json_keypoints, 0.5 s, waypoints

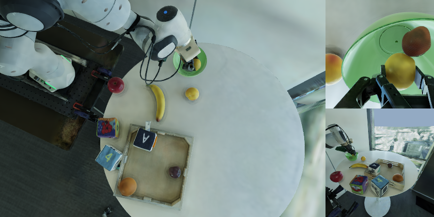R 583 277 55, 40 6 -92, -14 99 1, 49. Camera 610 -154 977, -8 19 -98, 92 40 0
{"arm": {"points": [535.5, 269.8, 165.1, 587.9, 242.8, 55.0, 578.5, 311.6, 55.5]}}

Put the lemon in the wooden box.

{"arm": {"points": [507.2, 222.3, 255.5, 551.9, 209.1, 143.9, 551.0, 238.4, 144.0]}}
